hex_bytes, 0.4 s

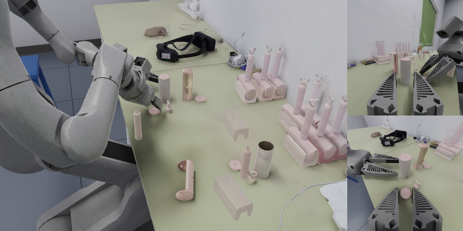R -68 647 999, 29 75 60, 90 0 -43, 47. L -63 623 1097, 86 16 -49, -50 0 -87, 61. Camera 677, 0 57 82, 100 0 0

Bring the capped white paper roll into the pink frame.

7DA7FC8188008008009888088148548008008007B5
